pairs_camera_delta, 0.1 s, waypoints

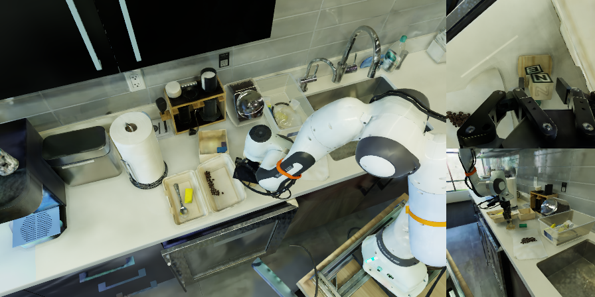R 114 102 1283, -1 44 90, -96 -25 11, 52. Camera 1188, 0 -56 -83

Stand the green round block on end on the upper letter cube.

position x=+5 y=-18 z=-28 rotation rx=+0.2 ry=+0.2 rz=+0.0 grip=-1
